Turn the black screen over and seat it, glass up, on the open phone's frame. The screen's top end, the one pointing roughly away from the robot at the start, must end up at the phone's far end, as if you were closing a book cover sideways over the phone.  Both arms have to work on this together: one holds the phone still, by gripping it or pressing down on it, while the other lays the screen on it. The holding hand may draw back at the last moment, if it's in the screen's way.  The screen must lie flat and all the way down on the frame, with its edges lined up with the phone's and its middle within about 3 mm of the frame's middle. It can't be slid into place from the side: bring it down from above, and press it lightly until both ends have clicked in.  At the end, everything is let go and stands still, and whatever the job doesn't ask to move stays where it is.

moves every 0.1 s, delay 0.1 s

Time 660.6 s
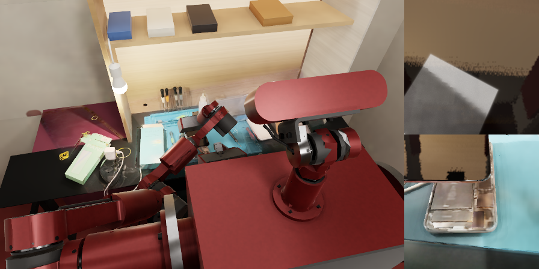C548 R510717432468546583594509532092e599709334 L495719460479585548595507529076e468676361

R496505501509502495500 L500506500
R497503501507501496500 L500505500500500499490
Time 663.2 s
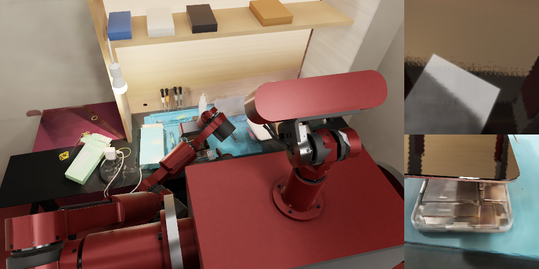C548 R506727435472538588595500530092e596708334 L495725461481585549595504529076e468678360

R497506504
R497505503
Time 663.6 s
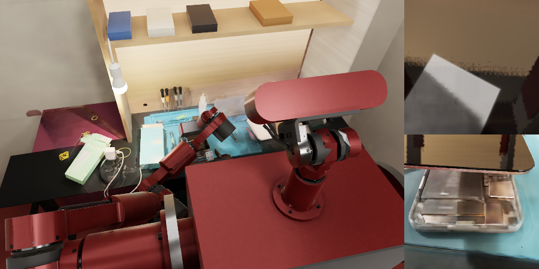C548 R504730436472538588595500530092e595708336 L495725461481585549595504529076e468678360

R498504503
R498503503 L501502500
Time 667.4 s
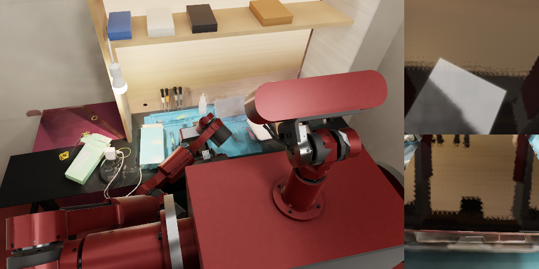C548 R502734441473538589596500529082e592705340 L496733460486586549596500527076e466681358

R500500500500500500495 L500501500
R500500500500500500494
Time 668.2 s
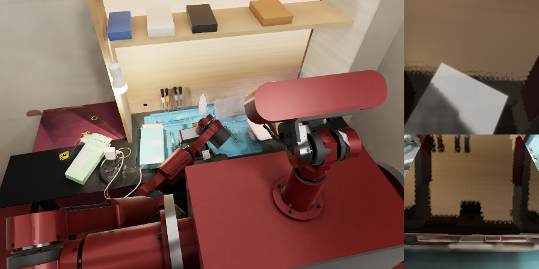C548 R502734441473538589596500529078e592705340 L496734460487586550596498528081e466682357

hold
hold
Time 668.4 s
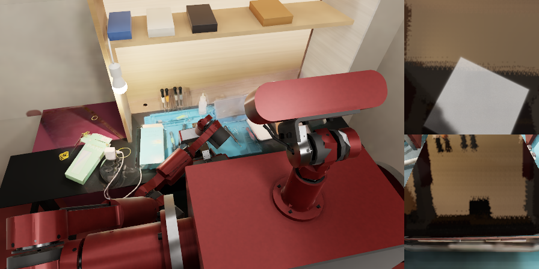C548 R502734441473538589596500529078e592705340 L496734460488586550596498527085e465682357

hold
hold
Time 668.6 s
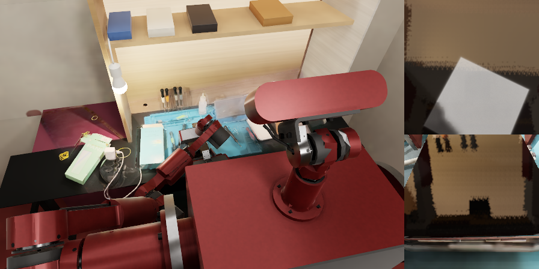C548 R502734441473538589596500529078e592705340 L496734460488586550596498527085e465682357

hold
L500497500
L500495500
L500495500499500501500
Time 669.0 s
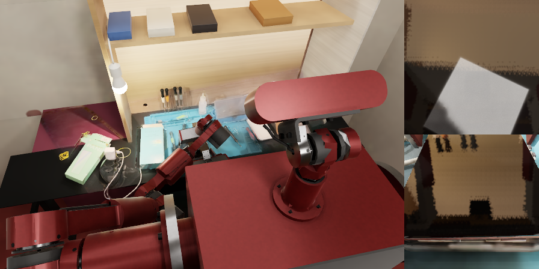C548 R502734441473538589596500529078e592705340 L496734460488586550596498527085e465682357

L500496500
L500495500
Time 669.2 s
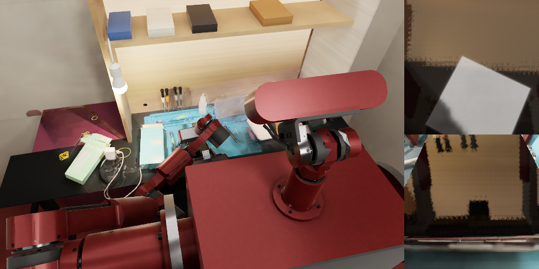C548 R502734441473538589596500529078e592705340 L496734460487586549596499527085e465682357

L500496500
L501498500
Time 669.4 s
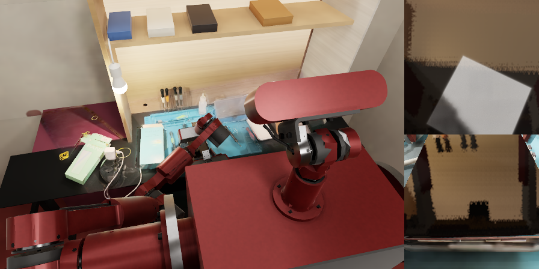C548 R502734441473538589596500529078e592705340 L496733460487586549596499527085e465682357

L500497500
L500496500
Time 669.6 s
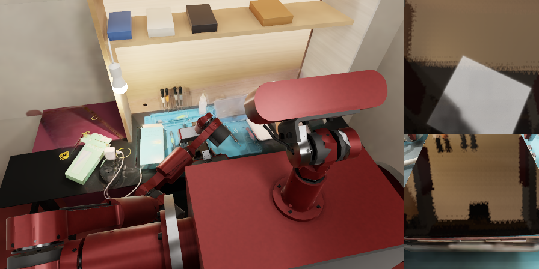C548 R502734441473538589596500529078e592705340 L496732460487586549596499527085e466682357

L500497500
L500497500
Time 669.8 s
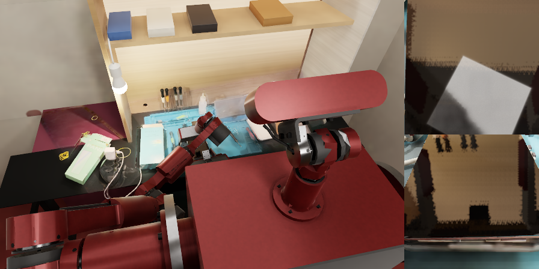C548 R502734441473538589596500529078e592705340 L496732460487586549596499527085e466682357

L500496500
L500496500500500501500
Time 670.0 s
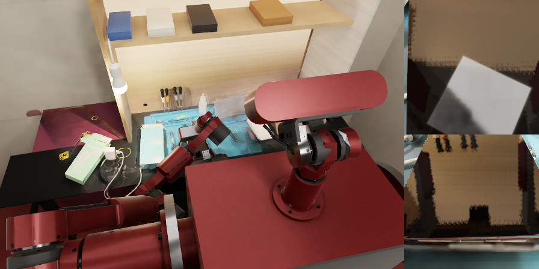C548 R502734441473538589596500529078e592705340 L496731460487586549596499527085e466681358

L500497500
L500497500
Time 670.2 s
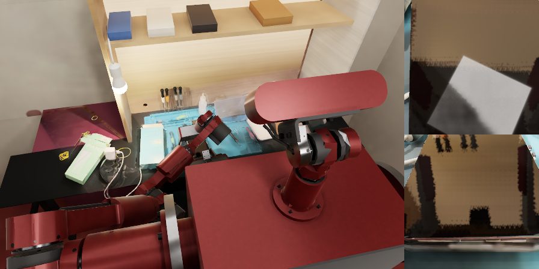C548 R502734441473538589596500529078e592705340 L496730460487586548596500527085e466681358

L500498500
hold
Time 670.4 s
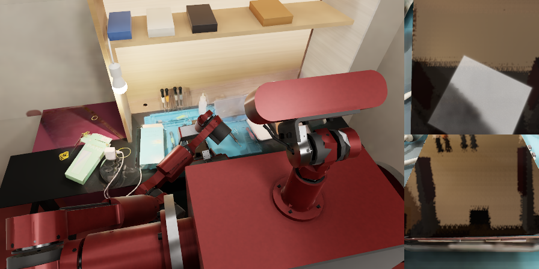C548 R502734441473538589596500529078e592705340 L496730459486587548596500527085e466681358

hold
hold
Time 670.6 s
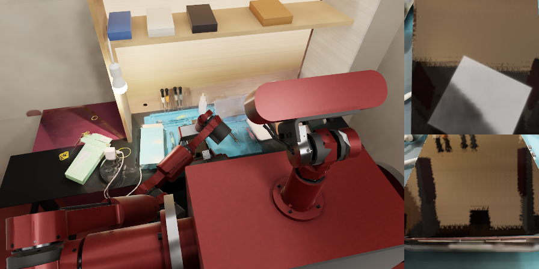C548 R502734441473538589596500529078e592705340 L496730460486587548596500527085e466681358

hold
L500500500500500500466
L500501500500500500466
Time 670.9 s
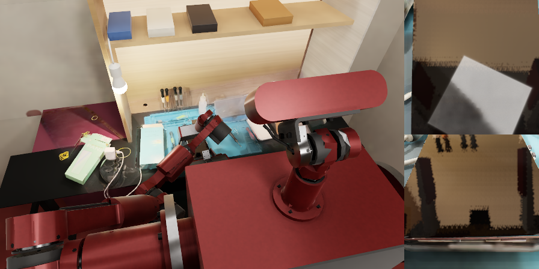C548 R502734441473538589596500529078e592705340 L496730460486587548596500527060e466681358

L500504500500500500490
L500505500
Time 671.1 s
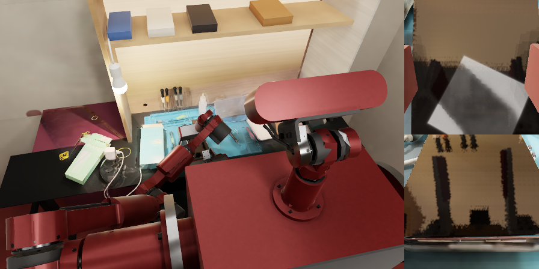C548 R502734441473538589596500529078e592705340 L496730460486587548596500527052e466681358

L500503500
L500504500
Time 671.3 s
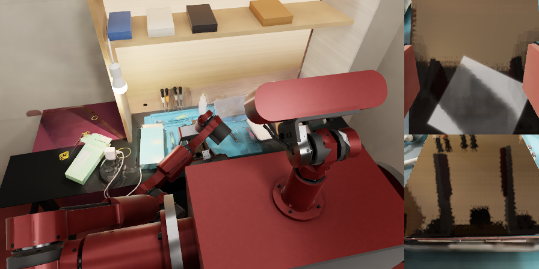C548 R502734441473538589596500529078e592705340 L496730460487586548596500527051e466681358

L500504500
L500504500500500499500
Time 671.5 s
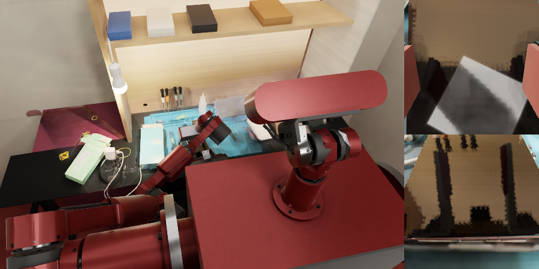C548 R502734441473538589596500529078e592705340 L496731460487586548596500527051e466681358

L500502500
L500502500
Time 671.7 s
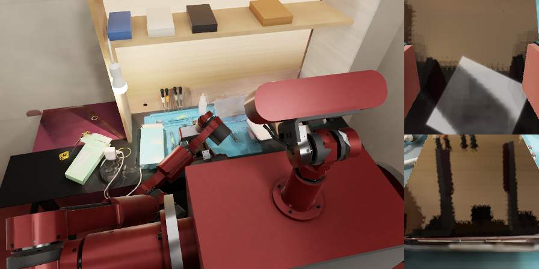C548 R502734441473538589596500529078e592705340 L496731460487586549596499527051e466681358

L500504500
L500503500
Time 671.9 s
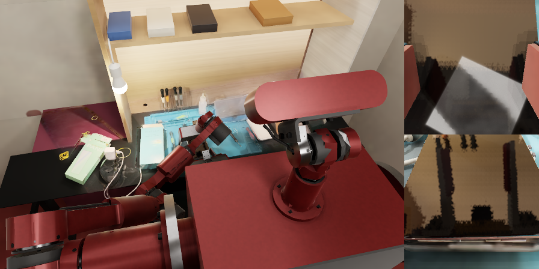C548 R502734441473538589596500529078e592705340 L496731460487586549596499527051e466681358

L500503500
L500504500
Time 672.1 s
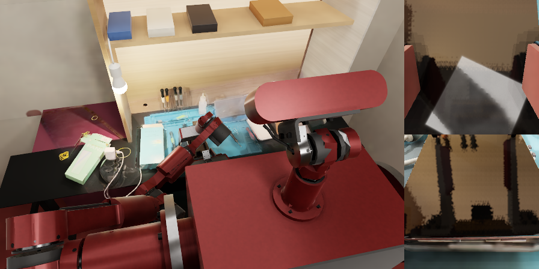C548 R502734441473538589596500529078e592705340 L496732460488586549596499527051e466681358

L500503500
L500502500501499499500
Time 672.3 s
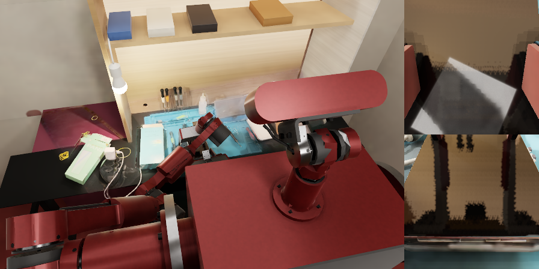C548 R502734441473538589596500529078e592705340 L497733460488586549596499527051e466681357

L500503500
L500503499
